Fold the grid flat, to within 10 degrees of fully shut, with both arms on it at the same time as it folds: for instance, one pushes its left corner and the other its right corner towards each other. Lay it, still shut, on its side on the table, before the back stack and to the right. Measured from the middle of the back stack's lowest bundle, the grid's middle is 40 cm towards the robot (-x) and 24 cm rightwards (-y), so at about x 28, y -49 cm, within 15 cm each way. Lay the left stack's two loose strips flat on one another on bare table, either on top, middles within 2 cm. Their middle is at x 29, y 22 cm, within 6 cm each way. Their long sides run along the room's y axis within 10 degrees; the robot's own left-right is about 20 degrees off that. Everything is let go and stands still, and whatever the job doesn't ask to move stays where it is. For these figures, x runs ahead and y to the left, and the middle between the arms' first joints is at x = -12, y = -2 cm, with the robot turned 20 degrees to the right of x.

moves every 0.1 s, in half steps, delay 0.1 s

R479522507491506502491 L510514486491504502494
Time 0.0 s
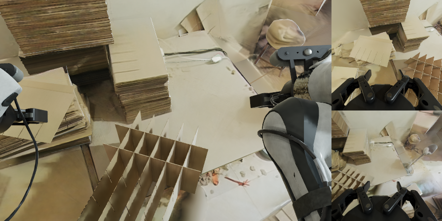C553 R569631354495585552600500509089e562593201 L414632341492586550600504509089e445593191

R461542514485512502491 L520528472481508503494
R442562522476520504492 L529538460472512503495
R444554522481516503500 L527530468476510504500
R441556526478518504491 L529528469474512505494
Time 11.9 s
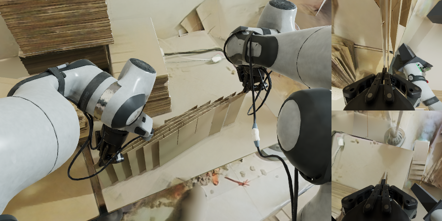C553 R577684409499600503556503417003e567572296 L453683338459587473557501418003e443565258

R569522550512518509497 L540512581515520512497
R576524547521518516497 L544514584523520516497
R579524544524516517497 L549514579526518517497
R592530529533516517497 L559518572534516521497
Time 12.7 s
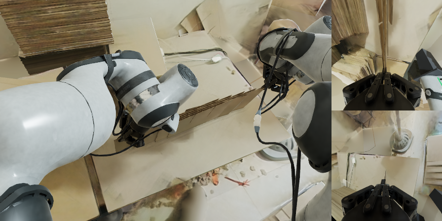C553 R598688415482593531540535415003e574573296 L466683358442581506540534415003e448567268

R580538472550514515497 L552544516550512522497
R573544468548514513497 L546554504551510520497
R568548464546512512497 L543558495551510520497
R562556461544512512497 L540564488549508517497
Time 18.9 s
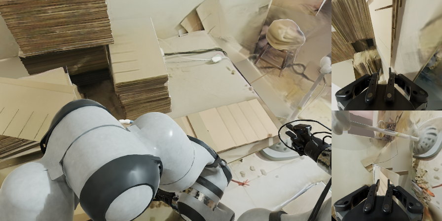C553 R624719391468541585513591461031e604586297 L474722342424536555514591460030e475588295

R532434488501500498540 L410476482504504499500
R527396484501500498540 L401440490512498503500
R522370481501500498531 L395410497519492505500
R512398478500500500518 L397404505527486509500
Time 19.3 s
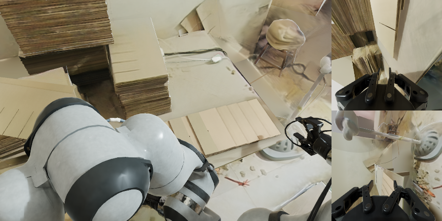C553 R629705391468540585514591462087e599580292 L461714339422531554513593465030e471583291

R506434479500500500505 L400406508528480512500
R501476480 L407420506527478514500
R502502484 L411432507527476514500
R505514489 L411438507529476516500
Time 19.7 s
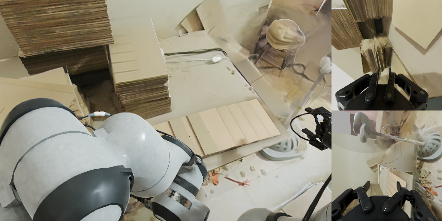C553 R628698389468541585514591462089e594576288 L449702341415519549510597478030e466578287

R510512492 L415444506527478516500
R512510495 L435460503522484512500
R511508499 L445466504518486509500
R508506502 L454468502516486509500
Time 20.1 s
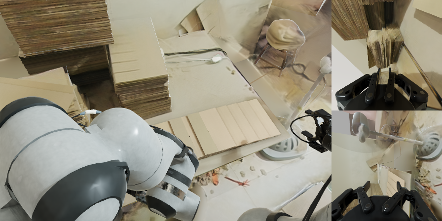C553 R628699388468541585513591462089e594576288 L440696342411511543506599488030e465578287

R505504505 L456468503516488509500
R504500507 L460470504514488508500
R506498510 L465474505512490508500
R504498507 L470478504513490506500
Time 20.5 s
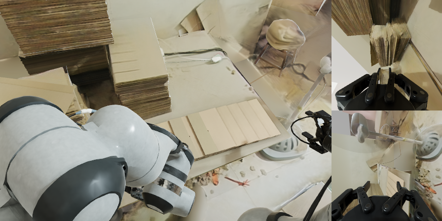C553 R629700388467540585513591462089e595576288 L436692343408506539503600493030e464578288

R503500505 L474480505511492505500
L474482503511492505500
R498502501 L474482503511492505500
L476482504511494505500
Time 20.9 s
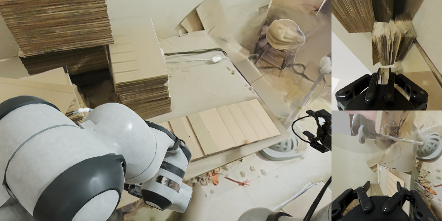C553 R629700388467540586513592462089e595576288 L433690343407503537502600496030e464578288

L481486503509494505500
L485490502507496504500
L489492501505496503500
L489492501505498503500
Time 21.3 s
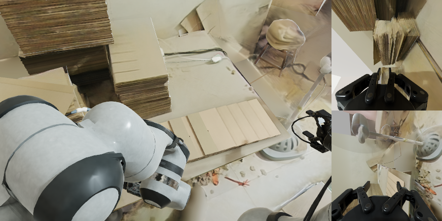C553 R629700388467540585514592462089e595576288 L432689343407502536501600498030e463578288

L489494501505498503500
L489494501505498503500
L491496502
L493500502
L498502501
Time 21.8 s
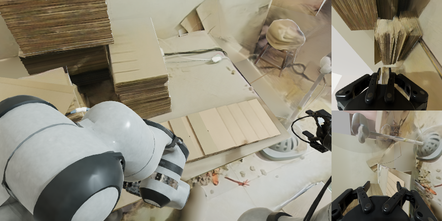C553 R629700388467540585514592462089e595576288 L431688343406500535500600500030e463578289

hold
L501504502
L501504502
L501504502
L501504502
L501504502
L501504502
L501504502
L501502502
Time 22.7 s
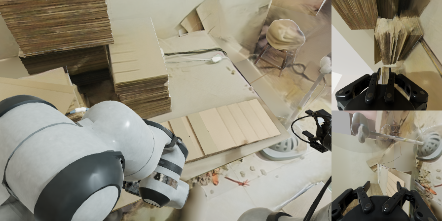C553 R629700388467540585514592462089e595576288 L430688343406500535500600500030e463578289

L503500503
L503500505
L503498505
hold
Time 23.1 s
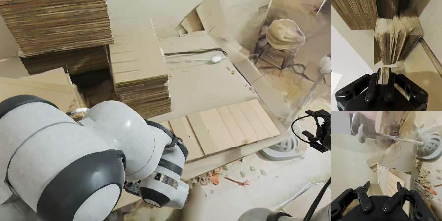C553 R629700388467540585514592462089e595576288 L431689343406500535500600500030e463579289

hold
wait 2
L475468508
L450434518
L427412524
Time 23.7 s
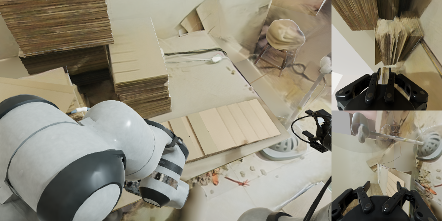C553 R629700388467540585514592462089e595576288 L430687345407498536498600501030e462577288

L409396521
L404414518495498495500
L408440512496500493500
L435470501494502490500
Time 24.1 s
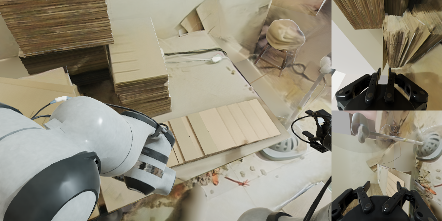C553 R629700388467540585514591462089e595576288 L416674351406496534497600503030e454572282

L444490499494502492500
L453498504493504494500
L455502506493502494500
L464502503493502494500
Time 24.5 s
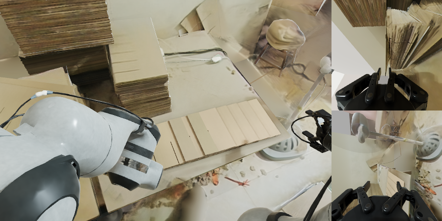C553 R629700388467541585514591462089e595576288 L410673353406496534497600503030e451570279

L476500498494500492500
L487498494496502493500
L495498495495502495470
L495498495495502495470
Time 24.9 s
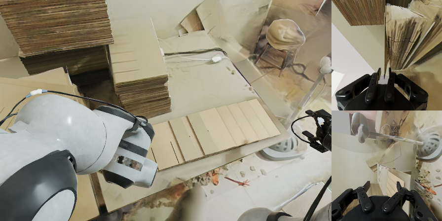C553 R629700388467541585514591462089e595576288 L407674353406497534497600502021e450570279

L496498493495502495470
L496496493495502495486
L495494495497502495500
L495494495
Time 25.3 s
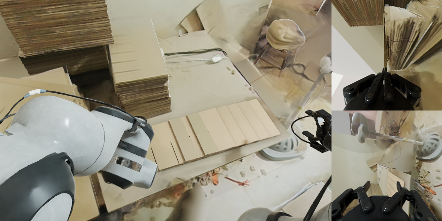C553 R629700388467541585514591462089e595576288 L407674353406499535499600500002e449570277

L497496497
L496500499
hold
L499504502
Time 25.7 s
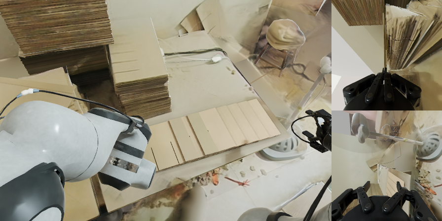C553 R629700388467540585514591462089e595576288 L407673352406500535501600500002e448568274

L501504502
L510480501
L517456498
L517456498
L516460496
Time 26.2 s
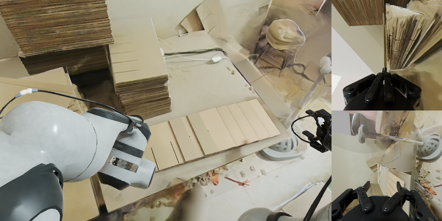C553 R629700388467540585514591462089e595576288 L407671353406500535500600499002e447568272

L516470494
L515482492
L513490489
L513494489
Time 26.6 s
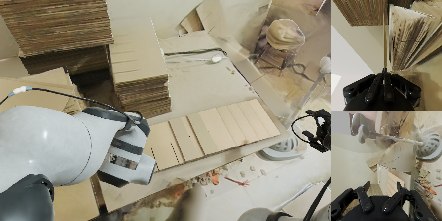C553 R629700388467540585514591462089e595576288 L407668353406500535500600500002e446567270

L511494489
L509492490
L504490493
L501490496
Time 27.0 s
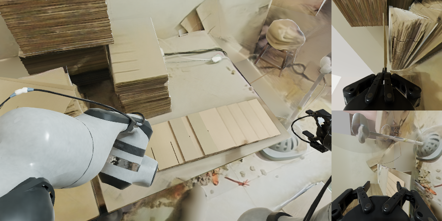C553 R629700388467540585514591462089e595576288 L409668352407501536501600500002e447567269

L499494498
hold
hold
hold
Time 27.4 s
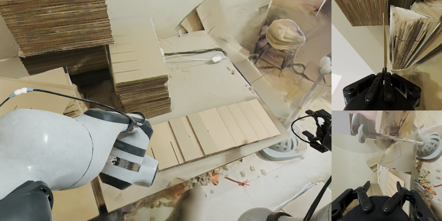C553 R629700388467540585514591462089e595576288 L409667352406500535500600500002e447567268

hold
L524502482500492500497
L549502465500484500497
L572502455500480500497
L569502473500486500497
L571508476499484502497
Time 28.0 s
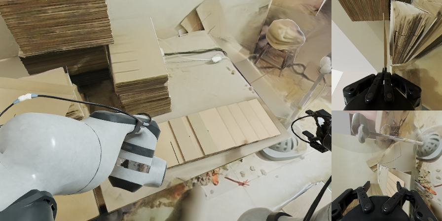C553 R629700388467540585514591462089e595576288 L416666344404501527501600501002e449567268

L570514471499480502497
L573520466497476503497
L582522464499476504497
L587524463499476504497
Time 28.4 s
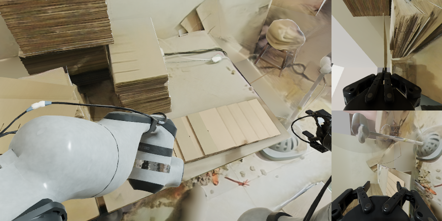C553 R629700388467540585514591462089e595576288 L426665336402501517501600500002e452568269

L589524462501474502497
L571524476503480503497
L571524476503480503497
L572522470503478503497
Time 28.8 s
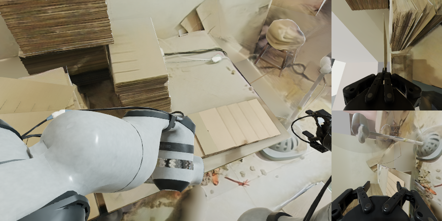C553 R629700388467540585514591462089e595576288 L437665328400502507502600498002e457570274

L578522463503474503497
L585530463503474503497
L588538464506472502497
L580542472506474502497
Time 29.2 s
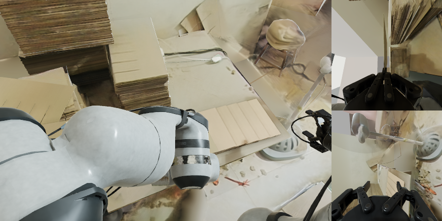C553 R629700388467540585514591462089e595576288 L447666320400503495503600499002e462573278

L562566486507476496497
L547590496509478490497
L530584504509482490497
L507596514510484486497
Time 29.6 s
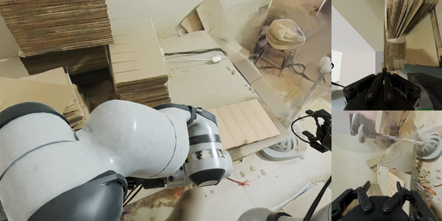C553 R629700388467540585514591462089e595576288 L455673316401508486508600500002e466576283

L484604521511486482497
L473606522513486481497
L456606519513488481497
L443606514513490483497
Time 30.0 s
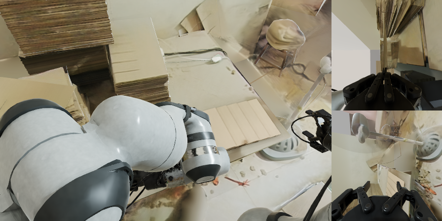C553 R629700388467540585514591462089e595576288 L454684317403519483518598504002e466578286

L435606511513492483497
L427602509512496487497
L421596510511498489497
L435574511510500492497
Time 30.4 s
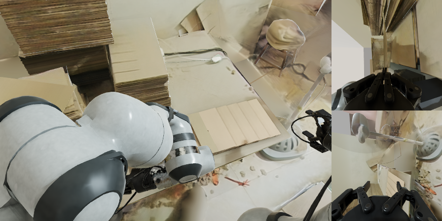C553 R629700388467540585514591462089e595576288 L445698317406528480527596508002e463578288

L434570505509500496497
L434572501509500498497
L447560504509500498497
L461546506506500500497
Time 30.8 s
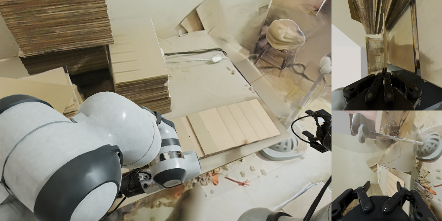C553 R629700388467540585514591462089e595576288 L438704315407530480529595509002e462578289

L476534512506500500527
L483530516506500500527
L485528517508500502527
L485528517508500502515
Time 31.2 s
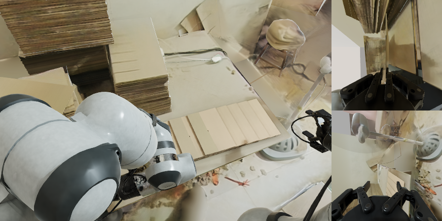C553 R629700388467540585514591462089e595576288 L437705315407530481529595510027e462578290

L487526511
L490520506
L497514505
L501504504
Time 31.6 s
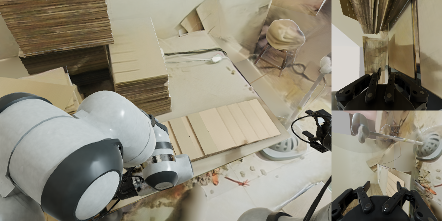C553 R629700388467540585514591462089e595576288 L435709316406530481528595512029e462580293

L507498506
L507496506
L505494503
L502494501
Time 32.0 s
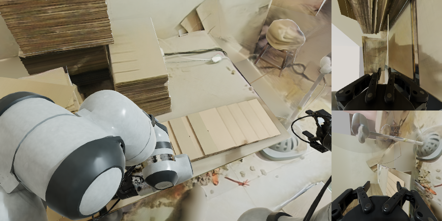C553 R629700388467540585514591462089e595576288 L435709317407530481528595512029e462580293

L510522503504502485500
L519550505510502472500
L519568505514502464500
L508568500514500464500
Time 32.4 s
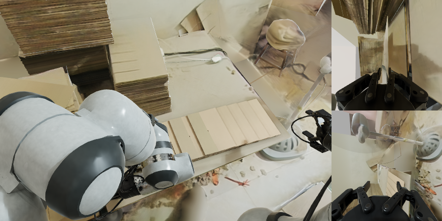C553 R629700388467540585514591462089e595576288 L439716319410540483538591515029e462580294

L509548498511500476500
L515528500506500485500
L541504509504500493500
L566494516
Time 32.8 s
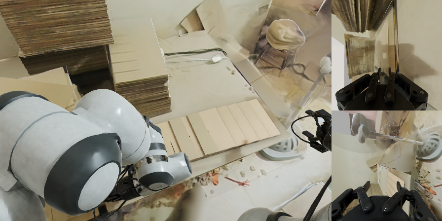C553 R629700388467540585514591462089e595576288 L441722319415549484547587518029e461580294

L561492512
L557452505500506506500
L547414496495512517500
L520408512495520526500
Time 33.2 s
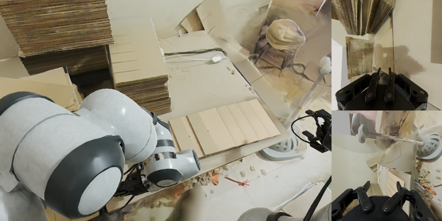C553 R629700388467540585514591462089e595576288 L449717324412547489545588518029e463580293

L496412532493524527500
L483434533494522521500
L467442545494522523500
L457442553493526527500
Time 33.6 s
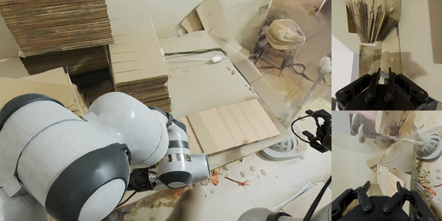C553 R629700388467540585514591462089e595576288 L447709329407537498536592513029e465580292

L463450544494522523500
L463452546493524525500
L459450551492526529500
L463454546493524527500
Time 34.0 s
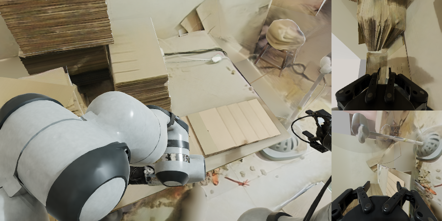C553 R629700388467540585514591462089e595576288 L441702338404525509526596508029e465580292

L461458545492524529500
L464460542492524529500
L465462538493524527500
L475472522492516521500
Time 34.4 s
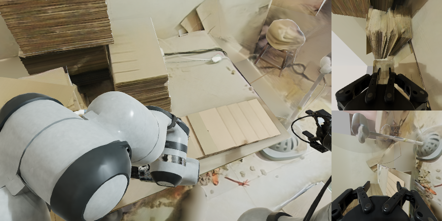C553 R629700388467540585514591462089e595576288 L435696347403513521514599505029e465581293

L481474518493514519500
L483474516493514517500
L483474516493512517500
L484478514494512515500
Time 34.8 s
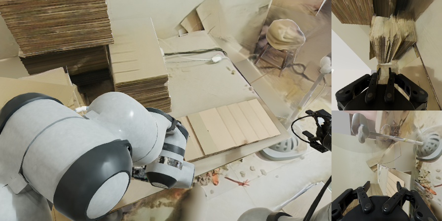C553 R629700388467540585514591462089e595576288 L433694350404508526509600503029e465581293

L487480511494510513500
L487480509494508513500
L488480507494508513500
L490480508494508513500
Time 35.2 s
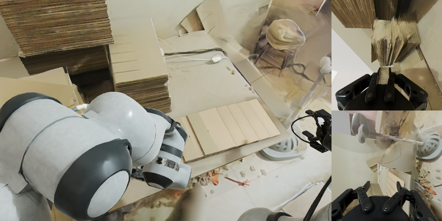C553 R629700388467540585514591462089e595576288 L431692353405504530505600503029e465581293

L490482506494508513500
L494486500493506511500
L495490497494504509500
L497490495494504507500
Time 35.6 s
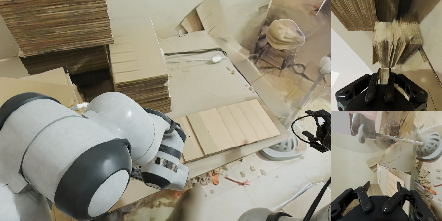C553 R629700388467540585514591462089e595576288 L430691354405502531503600502029e464581294

L497490495496504507500
L497490495496502507500
L497490495496502507500
L499492496497502505500
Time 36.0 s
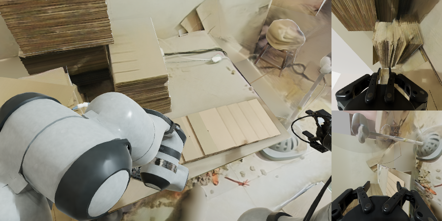C553 R629700388467540585514591462089e595576288 L430690354405501532501600501029e465581293

L501496496
hold
hold
hold
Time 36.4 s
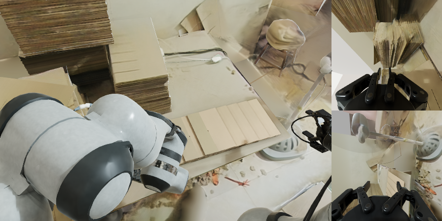C553 R629700388468540585514591462089e595576288 L430690353406500533500600500029e465581293

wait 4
L477464510
L453430520
L431406525
L417394523500498494500
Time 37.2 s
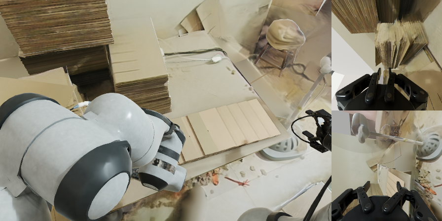C553 R629700388468540585514591462089e595576288 L427684357406497534497600500029e462579290

L410416517500498492500
L411446513501498490500
L418476511499500489500
L431496510498500491500
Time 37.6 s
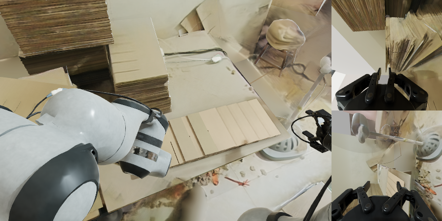C553 R629700388468540585514591462089e595576288 L414673361405497532497600501029e454573284

L444506510498500493500
L465508507500500494500
L481506503500502494500
L493506502500502494500
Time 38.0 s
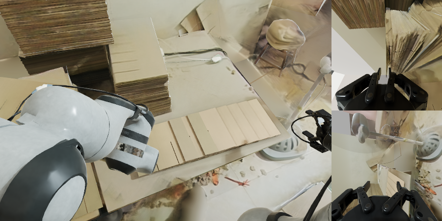C553 R629700388468540585514591462089e595576288 L407673362405497532497600500029e451572283

L496506501500502494470
L496504499500502494470
L496504499500500494471
L496502499500500494487
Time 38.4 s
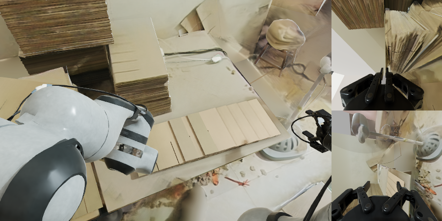C553 R629700388468540585514591462089e595576288 L407673362405498533498600500002e451572282

L496500499
hold
hold
hold
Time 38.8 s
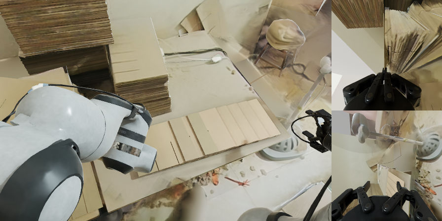C553 R629700388468540585514591462089e595576288 L406673362405500532500600500002e450571282

hold
hold
hold
L509476498
